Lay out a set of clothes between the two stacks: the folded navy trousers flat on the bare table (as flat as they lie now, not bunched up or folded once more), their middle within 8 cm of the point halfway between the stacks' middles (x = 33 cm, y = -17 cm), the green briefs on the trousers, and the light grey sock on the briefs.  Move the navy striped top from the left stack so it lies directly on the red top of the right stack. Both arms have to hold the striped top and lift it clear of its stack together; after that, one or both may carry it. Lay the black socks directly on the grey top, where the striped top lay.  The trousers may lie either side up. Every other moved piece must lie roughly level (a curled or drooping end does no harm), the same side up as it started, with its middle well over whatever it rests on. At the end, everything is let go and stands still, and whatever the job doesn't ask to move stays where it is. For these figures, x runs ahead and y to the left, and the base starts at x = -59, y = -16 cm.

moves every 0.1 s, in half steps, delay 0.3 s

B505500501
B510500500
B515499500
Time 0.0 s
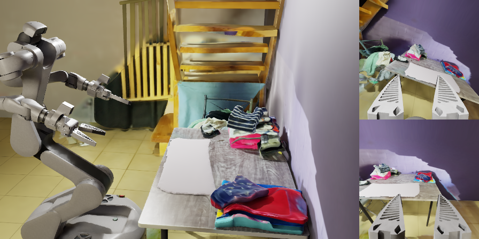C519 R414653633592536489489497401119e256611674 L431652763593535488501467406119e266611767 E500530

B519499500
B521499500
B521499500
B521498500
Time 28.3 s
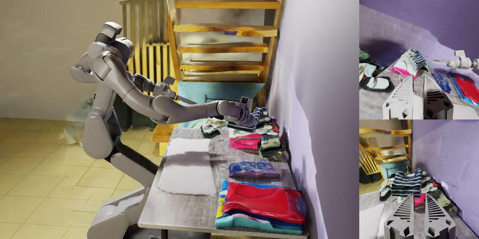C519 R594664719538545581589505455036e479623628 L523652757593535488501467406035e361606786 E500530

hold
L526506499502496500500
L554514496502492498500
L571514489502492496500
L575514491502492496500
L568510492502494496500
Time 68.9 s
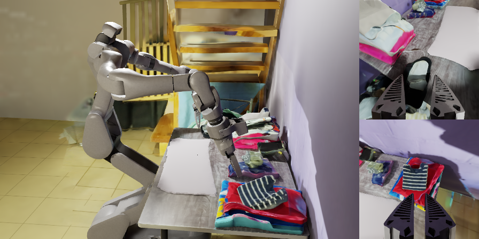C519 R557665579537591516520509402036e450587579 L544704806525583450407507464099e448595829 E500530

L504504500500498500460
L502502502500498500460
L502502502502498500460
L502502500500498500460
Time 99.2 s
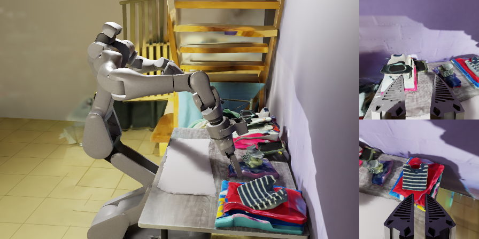C519 R557665579537591516520509402036e450587579 L559650745582553479476499403099e436600830 E500530

L496498498
hold
hold
hold
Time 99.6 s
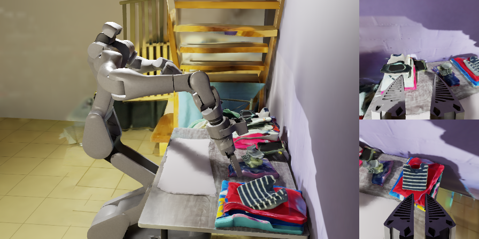C519 R557665579537591516520509402036e450587579 L557650745582552478475499403099e435600830 E500530

hold
hold
hold
hold
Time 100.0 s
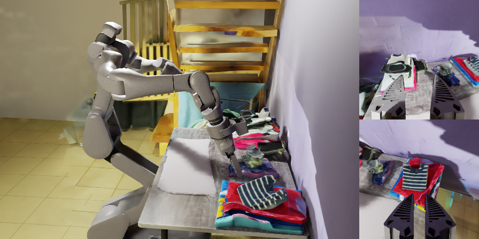C519 R557665579537591516520509402036e450587579 L557650745582552478475499403099e435600830 E500530

hold
hold
hold
hold
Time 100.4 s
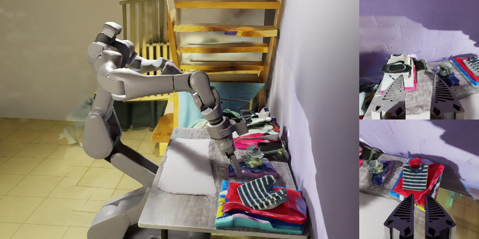C519 R557665579537591516520509402036e450587579 L557650745582553478475499403099e435600830 E500530

hold
hold
hold
hold
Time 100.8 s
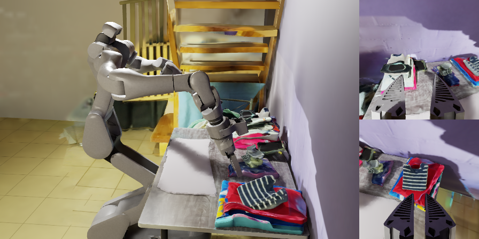C519 R557665579537591516520509402036e450587579 L557650745582553478475499403099e435600830 E500530

done
